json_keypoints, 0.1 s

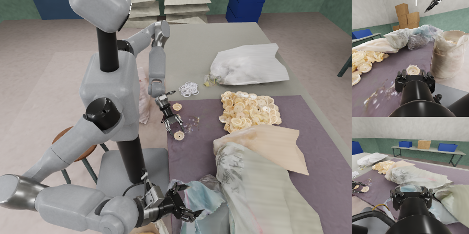R 306 -444 254, 76 33 -56, 40 -92 2, 88. L 282 -2 39, 40 -75 -53, -91 -38 -15, 58. Camera 216 -725 991, 4 67 -74, 100 -6 0
{"right": {"points": [214.7, -483.3, 321.0, 284.8, -394.9, 253.4, 328.1, -493.6, 255.2]}, "left": {"points": [233.7, 88.0, 101.6, 246.1, -16.9, 32.6, 317.1, 12.6, 44.4]}}

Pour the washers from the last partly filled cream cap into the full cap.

{"left": {"points": [234.9, 83.0, 92.4, 252.8, -22.4, 28.2, 313.2, 8.5, 30.1]}}
